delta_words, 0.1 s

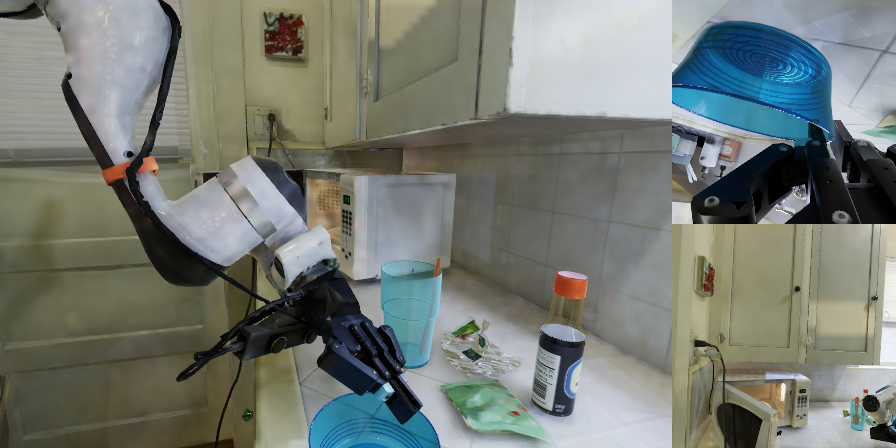R 71 249 313, 58 54 -61, 59 23 77, 13. Camera 289, 0 18 98, 100 0 0

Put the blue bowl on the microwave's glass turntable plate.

R right 0 tipaway 1 tipright 1 close 13
